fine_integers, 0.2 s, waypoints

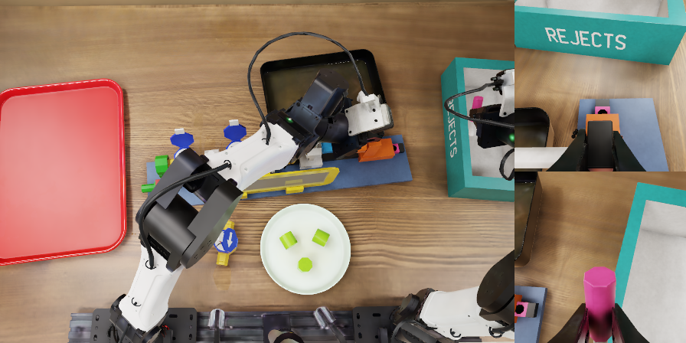R 386 -393 154, 65 15 -74, 18 -98 -4, 15. L 360 -201 119, 10 -86 -50, -99 -12 0, 14. Camera 24 35 906, 31 0 -95, -1 -100 0
38560,-39297,15439,-28279,-2345,-10810,1527,35960,-20098,11865,16891,-15036,9811,1446

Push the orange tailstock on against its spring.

37803,-35566,16352,-25973,-3568,-12887,0,35973,-19874,11978,16999,-15085,9676,0
